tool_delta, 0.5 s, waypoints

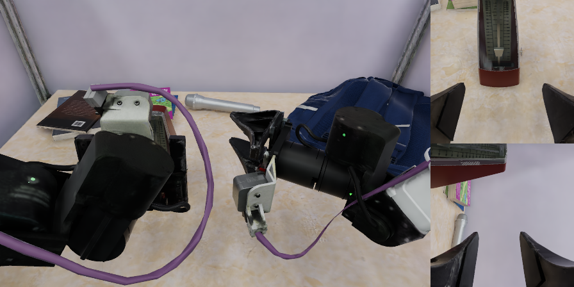R 37 274 383, -89 2 45, -2 -100 0, 48. L -104 314 326, 3 25 97, 100 -2 -2, 89. Camera 464, 1 62 79, 100 -1 0

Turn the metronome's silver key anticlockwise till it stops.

R500500500500500500501 L495496502503500502501
